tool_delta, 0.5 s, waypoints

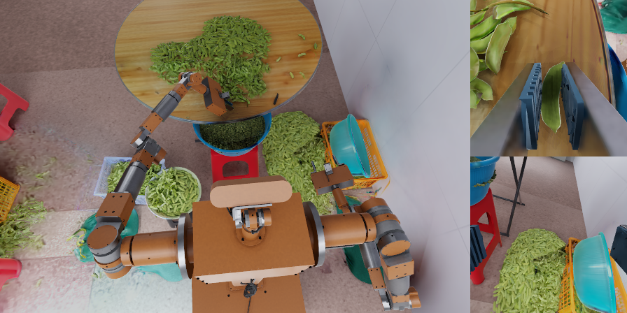R 383 1158 571, -7 36 93, 94 -28 18, 88. L -45 1066 821, 59 79 13, 20 1 -98, 13. Camera 1105, -2 89 46, 100 2 0

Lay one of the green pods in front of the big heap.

R497501500500500500500 L483498514500499500513
